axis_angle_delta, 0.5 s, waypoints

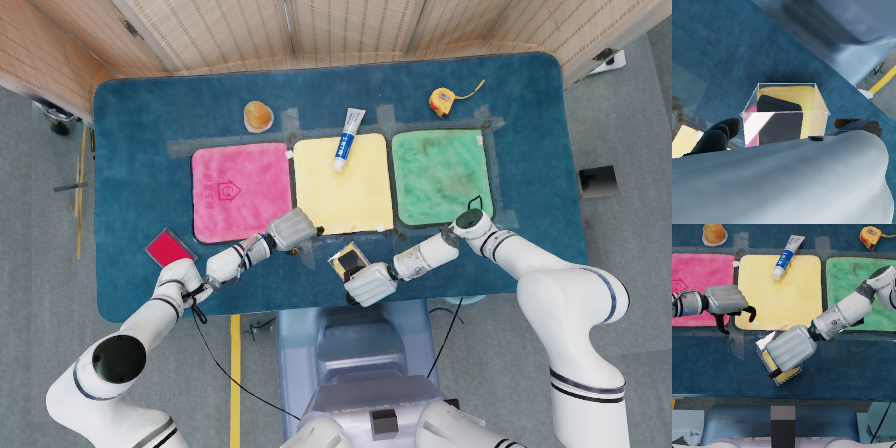R 273 -16 89, 0 0 -100, -57 82 0, 91, tips -13 76 143, -18 152 150, -26 80 94, -40 82 78, -56 83 70. L 381 121 75, -41 -25 -88, 51 -86 0, 64, tips 15 86 134, 31 139 147, 28 78 83, 42 83 73, 66 78 80. Camera 330 49 884, 11 -1 -99, -10 -99 0

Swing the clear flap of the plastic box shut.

right position: 2.1 -3.0 7.3; rotation: 0.33 -0.74 -0.58 0.3; gripper: 9.9; thumb: 0.0 0.0 0.0; index: 0.0 0.0 0.0
left position: 0.0 0.0 0.0; gripper: 7.1; thumb: 0.0 0.0 0.0; index: 0.0 -0.1 0.0
